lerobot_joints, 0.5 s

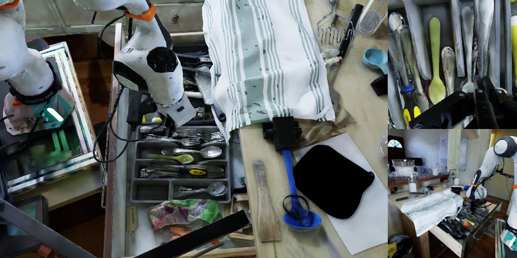R joints -12 14 -18 -154 22 168 -22, 326 -229 -101, 0 0 -100, 51 86 0, 7. Camera 208 -688 808, 18 42 -89, 92 -39 0
{"j1.pos": -11.9, "j2.pos": 14.3, "j3.pos": -18.4, "j4.pos": -154.3, "j5.pos": 22.3, "j6.pos": 167.7, "j7.pos": -21.6, "grip.pos": 8}

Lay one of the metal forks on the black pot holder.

{"j1.pos": -3.6, "j2.pos": -6.7, "j3.pos": -33.9, "j4.pos": -153.9, "j5.pos": -11.3, "j6.pos": 150.0, "j7.pos": -1.9, "grip.pos": 0}
